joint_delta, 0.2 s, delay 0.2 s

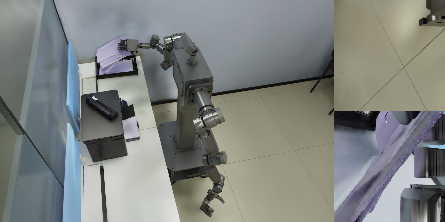R joints -96 73 -31 87 125 -73 31, 415 -701 237, 65 -55 -52, -64 -1 -77, 3, tips -60 -83 120, -60 -95 120, -33 -101 107, -5 -90 65. L joints -68 -70 -160 -1 -82 -41 7, -87 617 -340, -84 43 -33, 47 29 -83, 123, tips -62 49 146, -92 187 128, -70 213 122, -11 105 32. Torso joints 10. Base. Camera 443 1271 1636, -14 -64 -76, -98 22 0

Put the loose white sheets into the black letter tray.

R409504411404546552352499t500499499i500500500m500500499r500500500 L500500500500500500500501t500500500i500500500m500500500r500500500 B500500500
